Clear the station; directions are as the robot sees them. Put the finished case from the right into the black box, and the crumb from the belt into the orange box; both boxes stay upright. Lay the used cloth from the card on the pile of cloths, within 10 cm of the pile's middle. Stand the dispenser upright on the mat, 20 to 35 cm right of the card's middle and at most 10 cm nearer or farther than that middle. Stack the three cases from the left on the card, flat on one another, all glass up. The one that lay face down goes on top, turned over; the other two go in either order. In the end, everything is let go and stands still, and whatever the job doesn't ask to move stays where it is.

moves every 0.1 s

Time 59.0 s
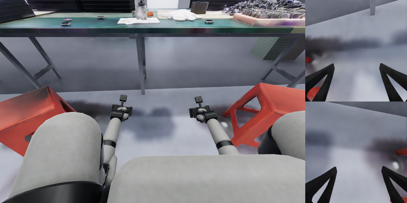C546 R584658386512567573598478504089e576601269 L444654387487565575598522498089e455601269

R498486498499498500500 L497487498499499499500 B500500499
R498472496498496500500 L491472496
R496454496497493500500 L487454495500497499500
R495449493496492499500 L481448492499496499500
R494445493496491499500 L484446491499497498500
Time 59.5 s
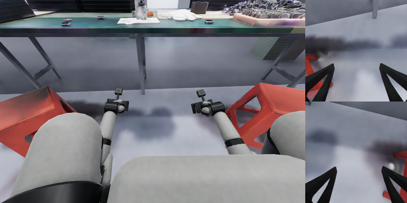C546 R582639383505572570597479515089e583599268 L440636384486567572598519501089e451600268

R494443495496491499500 L485447491498498498500
R496441496497491499500 L485446492498498498500
R497440496497491499500 L485443494499497499500e493492511
R499440495497492498500 L486442494500497499500
R498439496497492498500 L486443493499497498500
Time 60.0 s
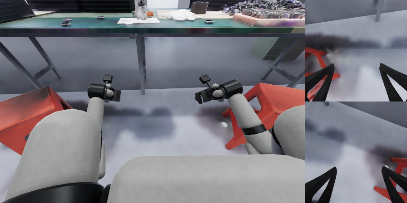C546 R578612379494578563593481532089e596588273 L433611379485572568599515506089e446596272

R497439496497492499500 L486443493499497498500
R498438496497492499500 L487440494500498498500
R497438496497491499500 L487440494500498498500
R497438497497491499500 L478441492501498501500
R500459498499496499500 L483459494499496502500
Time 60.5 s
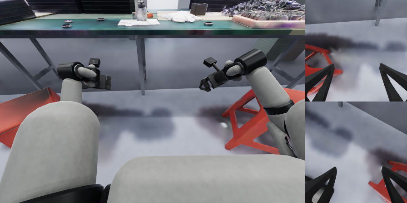C546 R575593372486582556587483546089e605576276 L427593373486573567599511508089e436591274

R499455498499496498500 L488460495501500500500
R498473497498497500500e509456497 L496473496499500499500
R501480501e507462495 L495481496497496500500
R504469499498498499500 L492470496499498500500
R501475496497497499500 L495475494497497499500
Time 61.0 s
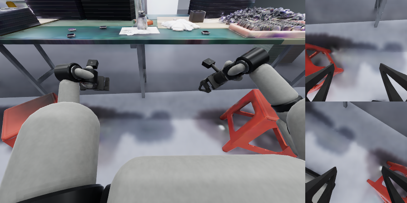C546 R570592367483584552583484553089e606568273 L422592368488574566599509508089e432589270

R499455498499495499500 L486461494500499500500
R499469499499497500500 L491469496500498500500
R501481501 L493480496497495501500
R498471498498497500500e508450498 L493472496499498499500
R500476497497497499500e509450497 L495476495498499498500
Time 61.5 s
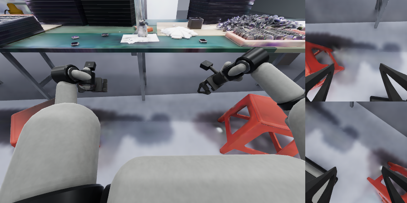C546 R575594365479586546580488559089e616563272 L427594366488575565599507510089e440589268

R506475504 L493480496497496501500
R503466501500498499500 L491470495499498501500
R500476496498498500500 L495473495498497499500
R499458498499495499500e508440500 L486461494501499500500
R500468499499497499500e506446499 L491470495499498500500
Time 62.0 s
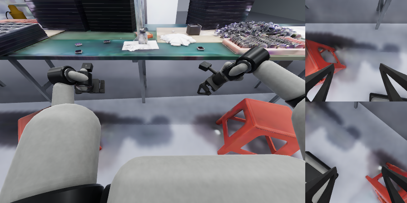C545 R571591364476587543576489565089e616553272 L421592365487576564599507512089e436586268

R506476503 L495480496497496500500
R503466502499498499500 L493472496499498499500
R498475497498497500500 L494475494497497499500
R500455500500495499500 L486461494500499501500
R501467501500497499500e502454499 L490470495499498500500
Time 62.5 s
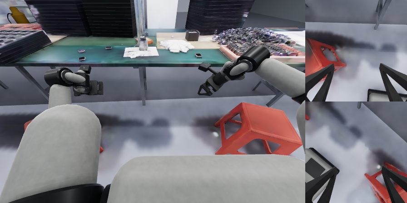C546 R569595364475589539573490568089e615550273 L418597365489577562599504512089e432589268

R502479503e501463499 L493480496497495501500
R501469499499497500500 L490471495499497500500
R500473497498497500500 L495474494497497499500
R500455501499496499500 L485460493500499501500
R500467501499497499500 L490470495499498501500
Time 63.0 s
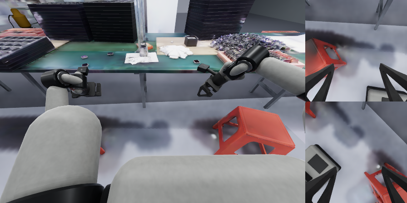C545 R566594366472590534567493574089e615545277 L414598366488578561599503515089e431588270

R501479503 L493480496497495501500
R500470499499497499500 L491471496499498500500
R499475497498497500500 L495474494497497499500
R499455501499495499500 L486459494500499500500
R500467501500497499500 L491470496499498500500
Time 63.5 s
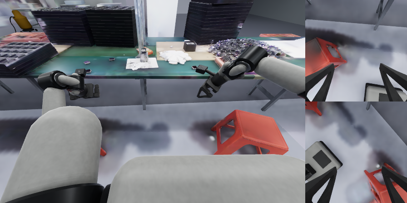C546 R566598360470591529562495578089e616545273 L412602359489580559599502517089e432590263

R501479503 L492480496497495502500
R500469500499497500500 L491471495499497500500
R499474498498496500500 L495474494497496499500
R498455501500495499500 L485460493500498500500
R500468501500497499500 L491470495499498500500
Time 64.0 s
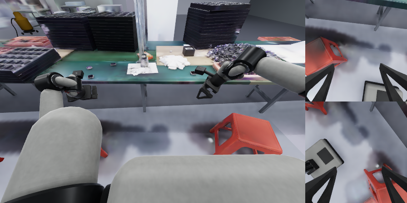C547 R567598358469592525558497581089e617542272 L412603358489581558598500518089e433589263

R501479503 L493479496497495501500
R500471500499497499500 L492471495499498500500
R500477497497497500500 L496473494497497499500
R497457500499495500500 L485460493500499501500
R500468502500497499500 L490470495499498500500
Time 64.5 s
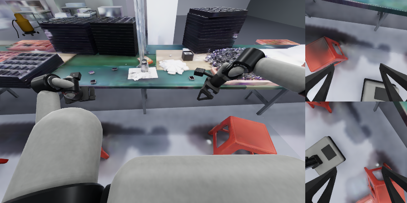C546 R563597362468593520552500585089e615539278 L406602360488582556598499521089e430587266

R499480503 L494480496497495501500
R498482500500498500500 L492472496499497500500
R498487498 L496475495497497499500
R499478500499498500500 L486462494499499501500
R499484500 L490470495499498501500
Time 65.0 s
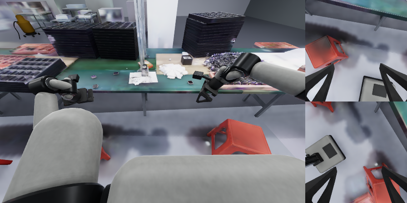C546 R563603362469593518551500586089e613541278 L403605360489583554597498523089e428588267

R498490501 L494480496497496501500
R499494502 L496487497497496500500
L498488497498497500500
R500496502 L495485497
R500497503 L496488497
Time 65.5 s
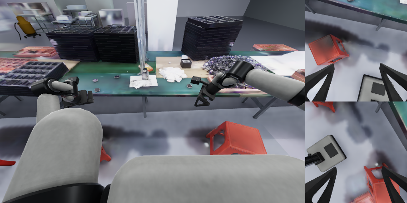C545 R566610360468593517549501587089e617545277 L405609355487585552596499527089e434589264

R500501502 L496490497
R501502500 L495489497
R500502500 L495489497499499500500
L495492497
L495495498
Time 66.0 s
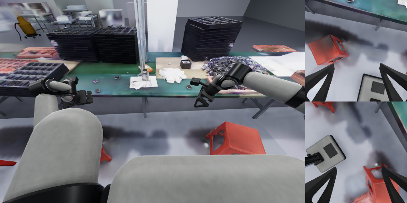C546 R564614360468593518550500587089e614548276 L403610356488585552597498525089e430590264

L496497498
L497497499
L497497499
L498497499
L499497499
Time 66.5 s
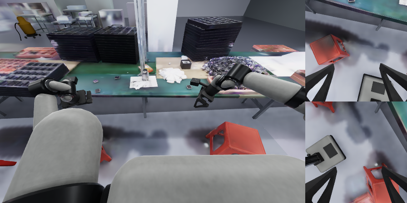C546 R564614360468593518550500587089e614548276 L402610356487585552597499526089e430590264

L500497500
L501498500
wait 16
L500499500500500500500 B505500500
B510501500
B515501500
B518502500
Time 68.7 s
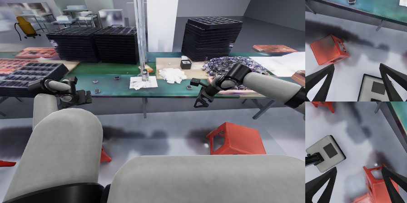C546 R564614360468593518550500587089e614548277 L402609356487585552597499526089e430589264

B519502500
B519502500
B519502500
B519502500
B519503500
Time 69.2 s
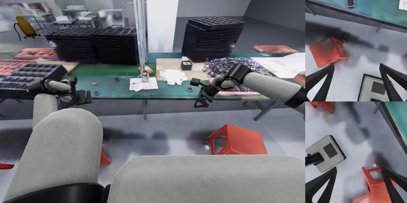C546 R564613363468593518550500587089e615547280 L402608358487585552596499527089e430588266

B519503500
B520503500
B520503500
B520502500
B519502500
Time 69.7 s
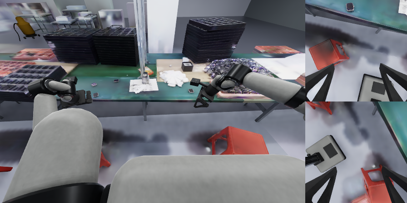C546 R566613361468593518550500587089e616546277 L404608357487585552596499526089e432588265

B519502500
B519502500
B519503500
B519503500
B519503500
